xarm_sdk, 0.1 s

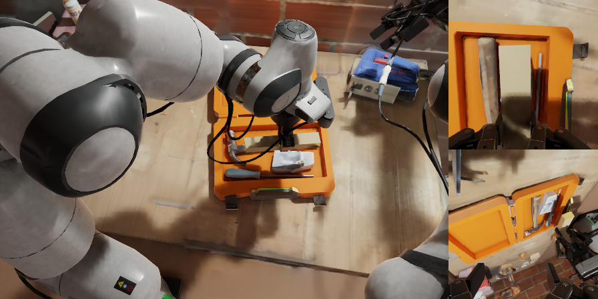R 651 -233 247, -38 72 -58, -90 -14 41, 79. L 402 -20 130, -2 0 -100, -98 -17 2, 34. Camera -107 -6 915, 51 14 -85, 15 -99 -8
right.set_servo_cartesian([651.3, -232.8, 247.0, 144.8, 44.5, -107.3])
right.set_gripper_position(753)
left.set_servo_cartesian([402.1, -20.0, 130.4, 179.0, -0.1, -80.0])
left.set_gripper_position(321)

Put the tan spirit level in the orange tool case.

right.set_servo_cartesian([651.2, -232.8, 247.0, 144.7, 44.6, -107.5])
right.set_gripper_position(760)
left.set_servo_cartesian([409.3, -35.0, 120.4, 179.6, -0.1, -81.1])
left.set_gripper_position(0)
